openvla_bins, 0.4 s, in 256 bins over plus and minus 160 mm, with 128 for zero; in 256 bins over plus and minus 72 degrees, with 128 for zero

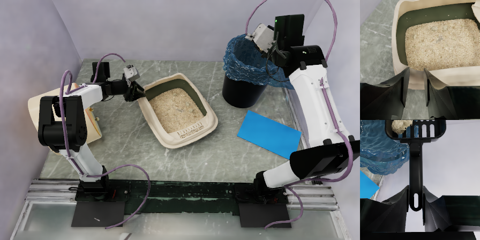R 374 -218 715, 38 -36 85, 47 -72 -51, 22. L -164 -125 923, 85 -14 51, 39 82 -42, 26. Camera 848, 2 -54 -84

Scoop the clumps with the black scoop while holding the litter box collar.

123 107 126 118 139 104 0 128 128 128 129 128 128 78
